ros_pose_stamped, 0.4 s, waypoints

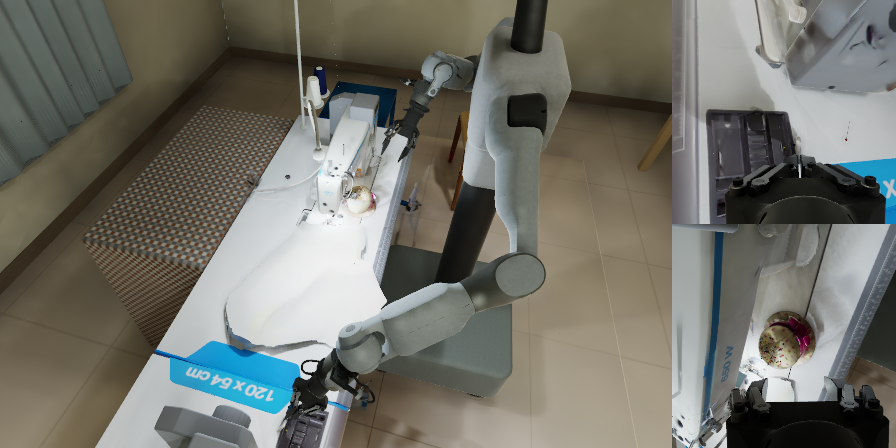R 297 -30 189, 33 41 -85, -86 -23 -45, 66. L 378 804 21, 48 42 -77, 87 -16 46, 5. Camera 171 1116 1068, 18 -66 -73, -96 -27 0
right_pose: {position: {x: 0.2973, y: -0.0299, z: 0.1890}, orientation: {x: -0.784, y: 0.556, z: -0.018, w: 0.274}}
right_gripper: {position: 0.0656}
left_pose: {position: {x: 0.3784, y: 0.8044, z: 0.0208}, orientation: {x: 0.680, y: 0.649, z: 0.340, w: 0.014}}
left_gripper: {position: 0.0047}

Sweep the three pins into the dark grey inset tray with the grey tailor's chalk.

right_pose: {position: {x: 0.2975, y: -0.0302, z: 0.1889}, orientation: {x: -0.784, y: 0.558, z: -0.017, w: 0.271}}
right_gripper: {position: 0.0663}
left_pose: {position: {x: 0.3765, y: 0.8112, z: 0.0404}, orientation: {x: 0.682, y: 0.649, z: 0.338, w: 0.013}}
left_gripper: {position: 0.0000}
